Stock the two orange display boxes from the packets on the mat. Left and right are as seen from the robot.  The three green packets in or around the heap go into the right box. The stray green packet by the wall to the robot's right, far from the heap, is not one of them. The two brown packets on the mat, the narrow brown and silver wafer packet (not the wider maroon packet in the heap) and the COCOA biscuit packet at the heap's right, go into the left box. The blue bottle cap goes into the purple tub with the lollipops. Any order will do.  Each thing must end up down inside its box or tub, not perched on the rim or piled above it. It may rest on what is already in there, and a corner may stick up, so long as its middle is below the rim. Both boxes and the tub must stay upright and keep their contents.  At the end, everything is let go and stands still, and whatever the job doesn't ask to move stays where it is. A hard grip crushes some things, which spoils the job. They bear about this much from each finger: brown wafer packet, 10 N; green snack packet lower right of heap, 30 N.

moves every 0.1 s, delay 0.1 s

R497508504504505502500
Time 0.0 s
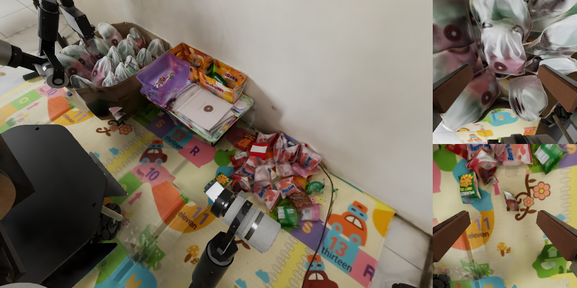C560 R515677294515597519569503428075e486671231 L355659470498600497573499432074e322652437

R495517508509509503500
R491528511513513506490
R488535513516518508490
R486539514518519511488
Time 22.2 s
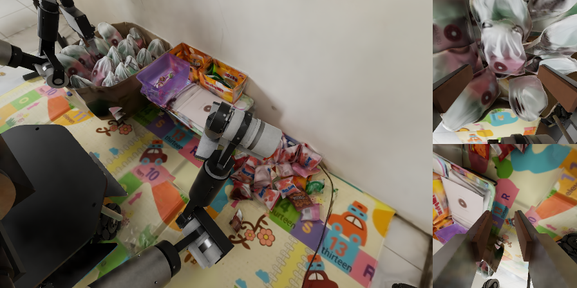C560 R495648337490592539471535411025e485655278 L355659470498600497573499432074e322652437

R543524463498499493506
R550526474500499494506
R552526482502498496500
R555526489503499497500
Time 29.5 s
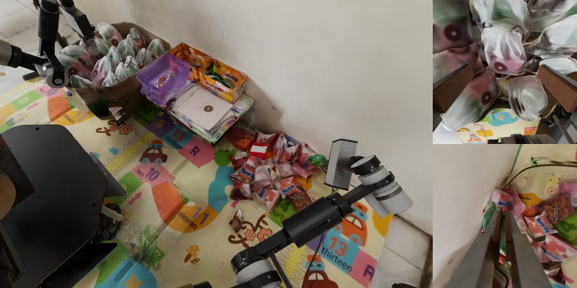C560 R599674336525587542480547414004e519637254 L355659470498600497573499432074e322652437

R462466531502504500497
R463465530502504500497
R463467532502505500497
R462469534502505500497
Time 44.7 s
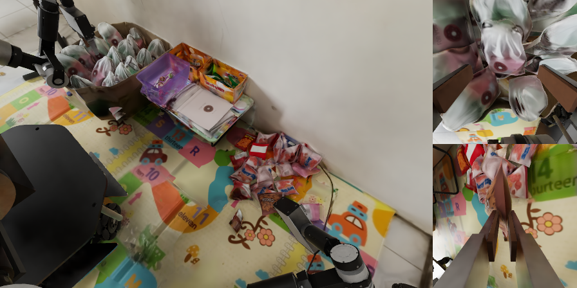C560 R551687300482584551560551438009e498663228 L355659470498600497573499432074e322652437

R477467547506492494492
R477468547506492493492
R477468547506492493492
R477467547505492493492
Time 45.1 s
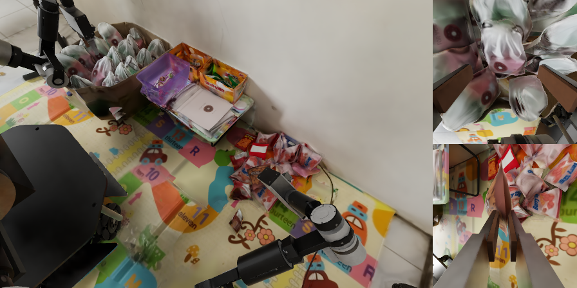C560 R541672320484581556572549451009e498662241 L355659470498600497573499432074e322652437

R477467547505492493492
R477467546506492493492
R477468546505492493492
R477469547505492492492
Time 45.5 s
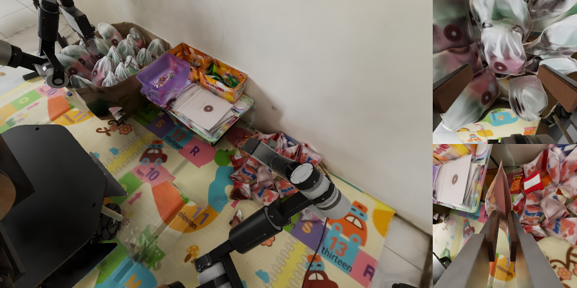C560 R530658341485578561582544464009e497659255 L355659470498600497573499432074e322652437

R476468548506492492492
R475471549505492492492
R475473549505492492492
R474476550505492492492
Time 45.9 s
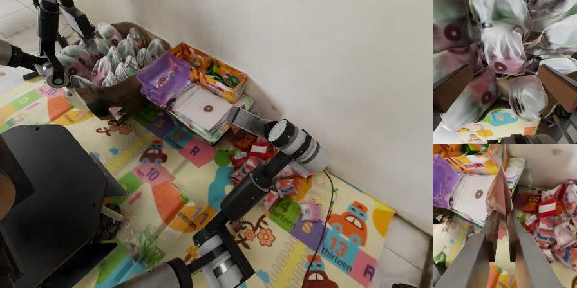C560 R520645362487575565591535478009e496653270 L355659470498600497573499432074e322652437

R474478551505492492492
R473481551505492492492
R473483552505493491493e482487533
R473486553505493491493e480487532
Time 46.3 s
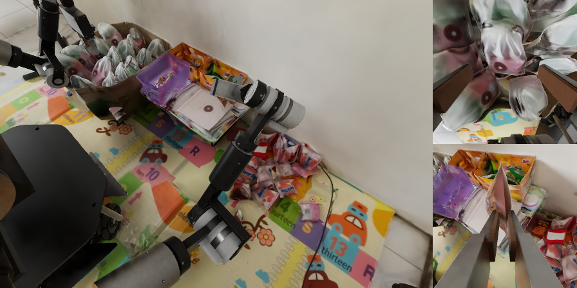C560 R509636385488571570597524491009e492647283 L355659470498600497573499432074e322652437

R471489553505492492493
R471492553505493492493
R471493553504493492493
R471494553504493491493
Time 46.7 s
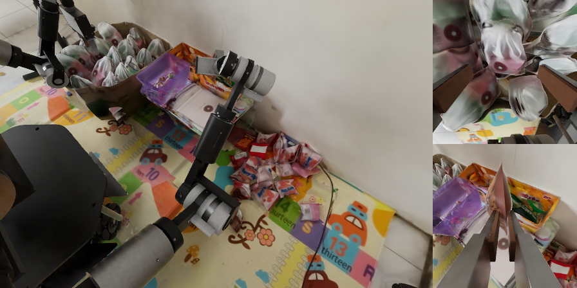C560 R497632409490567574599512503008e484640296 L355659470498600497573499432074e322652437

R472494553505493491493e478482526
R472495553504493491494e478479526
R471495553504494491494
R472495550504494492494
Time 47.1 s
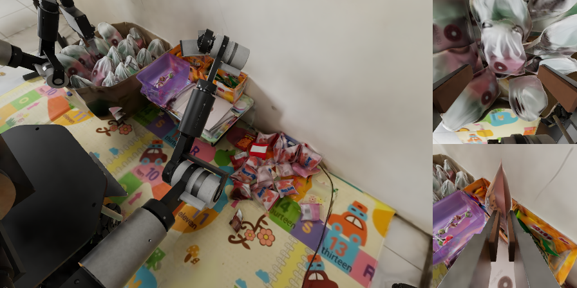C560 R485630433491562578599497514007e475632307 L355659470498600497573499432074e322652437

R474495547504494492494
R480496535503496494494
R485497524501497496494
R490498513
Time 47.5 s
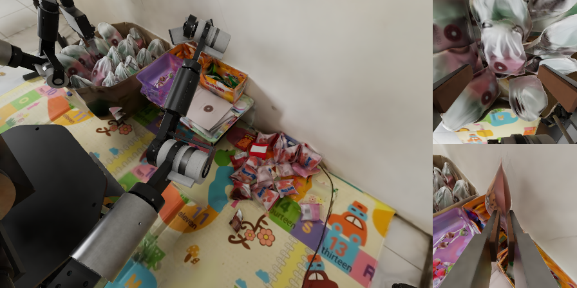C560 R476628450493559580597485520007e466622316 L355659470498600497573499432074e322652437

R492499503
hold
hold
hold
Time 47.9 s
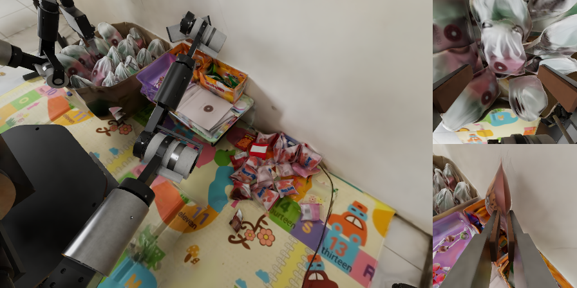C560 R474628452492559580597485521007e459619318 L355659470498600497573499432074e322652437

R500513500498501500494
R501525499496503501494
R501532498494503502495
R500536499494503501495
R500534499495503501495
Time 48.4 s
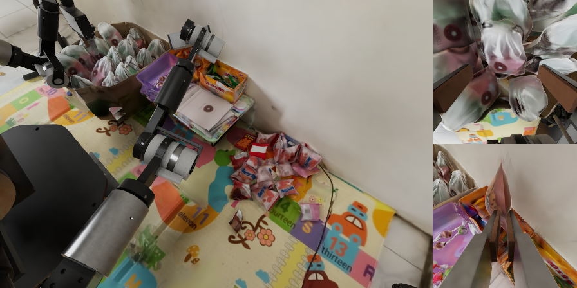C560 R474639452494564576598487518007e459620318 L355659470498600497573499432074e322652437

R500533499495503501495
R500527499497502501495
R499522499e505507496
R498513499500500500519e504506497
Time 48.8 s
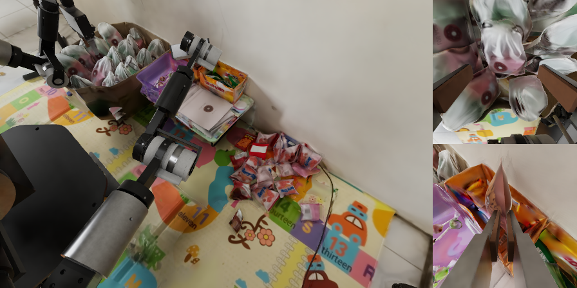C560 R474652452496568573598490516006e458622317 L355659470498600497573499432074e322652437

R497504499500500499519
R495501500500500500507
R496501499
R498500499
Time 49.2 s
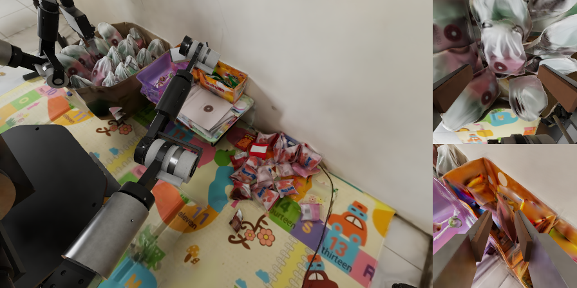C560 R473654452496568573598489516025e459624317 L355659470498600497573499432074e322652437

hold
hold
hold
hold
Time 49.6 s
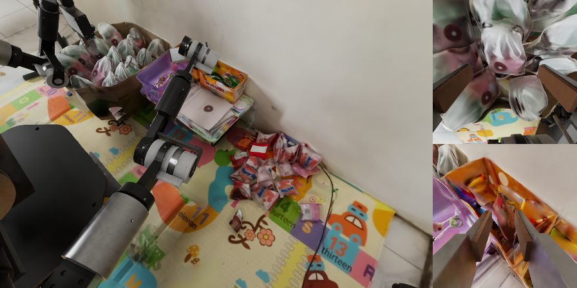C560 R472654451496568573598489516025e458625316 L355659470498600497573499432074e322652437

R500488493
R501476486
R505468476498501501500
R509463468496501502500
R516479456493502503500
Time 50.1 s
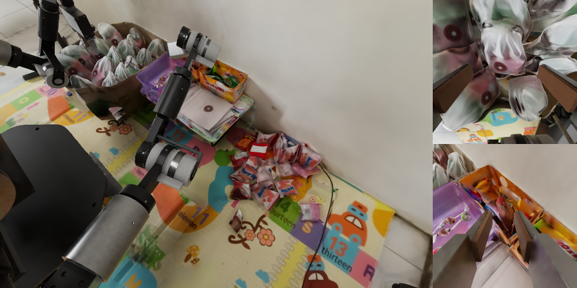C560 R473643443495570571598491516025e460627315 L355659470498600497573499432074e322652437

R521497445490504504500e523516485
R523504442490505504500e526517483
R524506441490504504500
R522508442489504504500
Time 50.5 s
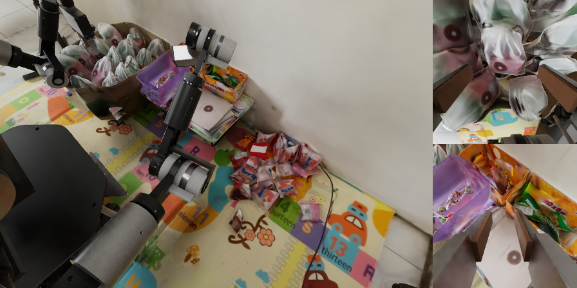C560 R482641418494580559599500511025e468632310 L355659470498600497573499432074e322652437

R523508442489505504500
R523511443489505504500
R522514443489505504500
R521518444489505504505
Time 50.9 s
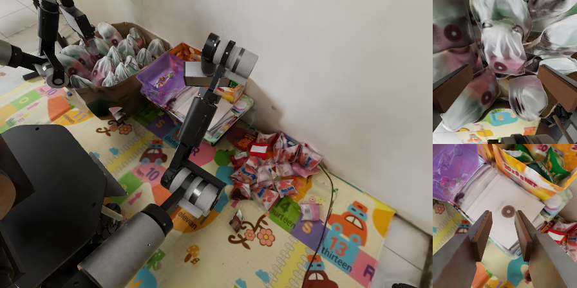C560 R491646392492589544600507503025e476638303 L355659470498600497573499432074e322652437

R521521445489505503505
R521523445488506503506
R521526446488506503500
R520529447489505502506
